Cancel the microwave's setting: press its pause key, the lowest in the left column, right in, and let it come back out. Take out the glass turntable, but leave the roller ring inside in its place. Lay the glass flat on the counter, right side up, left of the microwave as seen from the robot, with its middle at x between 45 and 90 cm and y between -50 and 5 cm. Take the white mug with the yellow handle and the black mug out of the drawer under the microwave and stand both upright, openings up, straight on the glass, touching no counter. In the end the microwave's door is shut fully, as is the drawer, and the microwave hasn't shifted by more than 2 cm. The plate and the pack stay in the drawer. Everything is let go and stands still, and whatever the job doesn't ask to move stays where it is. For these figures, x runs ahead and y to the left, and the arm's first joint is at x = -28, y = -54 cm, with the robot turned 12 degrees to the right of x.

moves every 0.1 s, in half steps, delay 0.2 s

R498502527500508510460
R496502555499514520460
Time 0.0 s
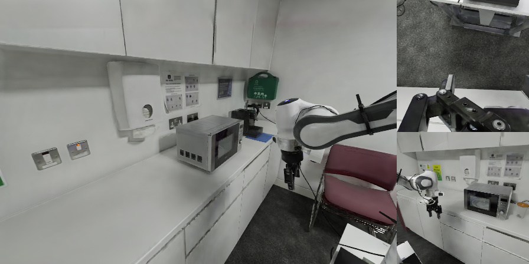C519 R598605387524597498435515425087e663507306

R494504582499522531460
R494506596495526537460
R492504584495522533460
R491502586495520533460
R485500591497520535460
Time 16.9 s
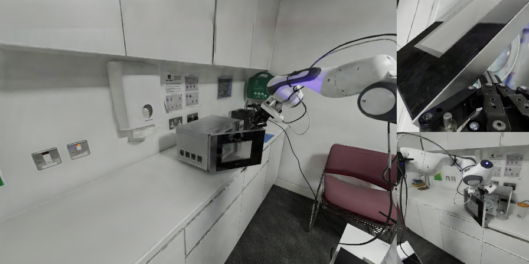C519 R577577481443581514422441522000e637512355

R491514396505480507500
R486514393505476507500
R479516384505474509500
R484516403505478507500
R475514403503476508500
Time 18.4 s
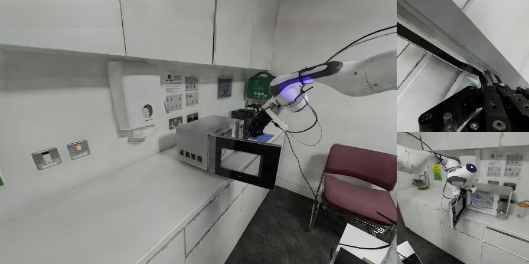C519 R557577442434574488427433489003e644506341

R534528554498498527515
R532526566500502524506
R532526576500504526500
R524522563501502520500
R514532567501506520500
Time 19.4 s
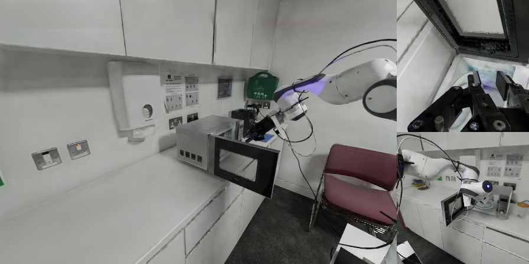C519 R566586463418556490444417495028e637513357

R486556579505518518500
R489548564506516513500
R490554570506518513500
R487556577506520513500
R487560587506524515500
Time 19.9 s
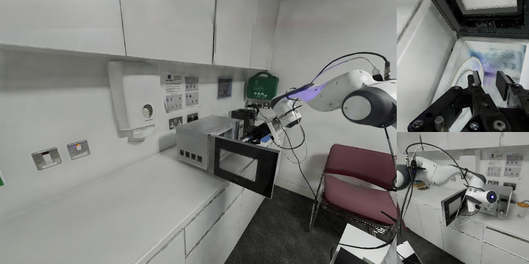C519 R564594473413550495450413500028e633518366

R493552572508520511500
R493556576508520511500
R492556580508522511500
R489560589508524513500
R495552574507520509500
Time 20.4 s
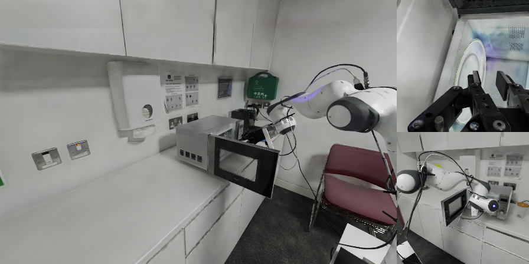C519 R561602485410543504457410504028e629525374

R489558572507520509500
R485558573507520509500
R481558574507522509500
R484556567507520507500
R480550554507516505500
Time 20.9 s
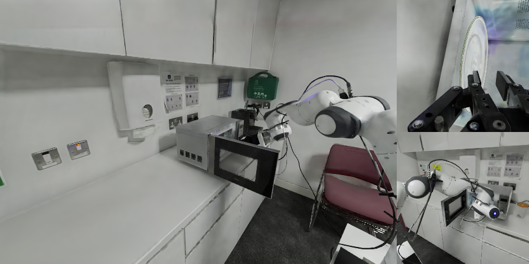C519 R557611496408536513465407508027e626533381

R478542542507512505500
R478534532509510503500
R484530527509510503500
R489526524508510501500
R493524523508510501500
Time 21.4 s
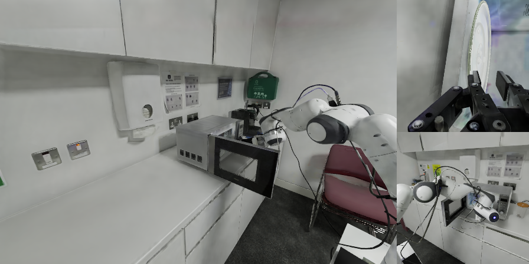C519 R552617501407532515469405509027e624540385

R493524523508510499500
R493524521506510499500
R493524521506508499500
R499522518506508499500
R505520518506510499500
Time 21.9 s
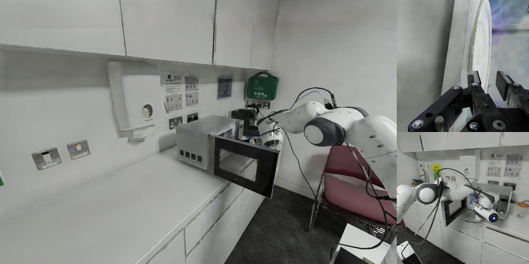C519 R548619502406531515470405508027e623543387

R509516517506510499500
R511514517506510499500
R510514515506510499500
R508514515506510499500
R507514509506508499500
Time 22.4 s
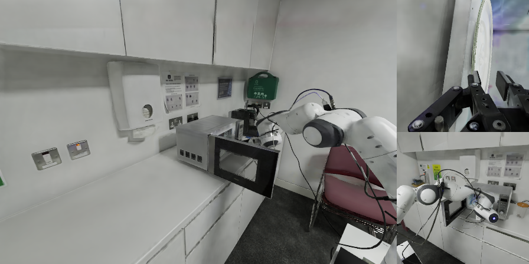C519 R548619503406531516470405508027e623544388

R505510503
R504506497
R503502495
R501500494
R501498494
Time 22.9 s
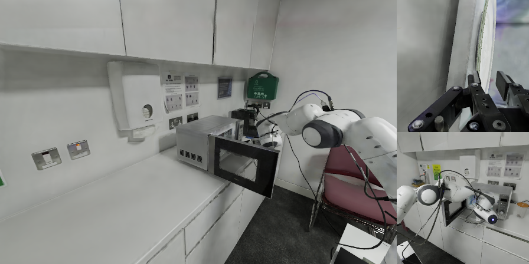C519 R549621505407531520470405506027e622544388

R501496494
R499496494
R499494494
R499494496
R499494496
R502496498
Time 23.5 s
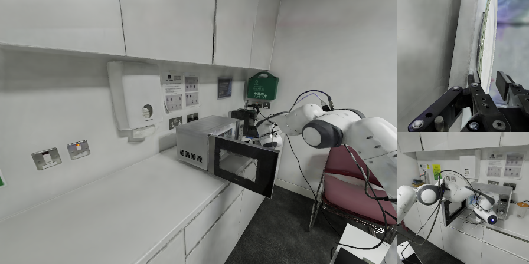C519 R549622504407531520470405506027e622544388

hold
hold
hold
hold
hold
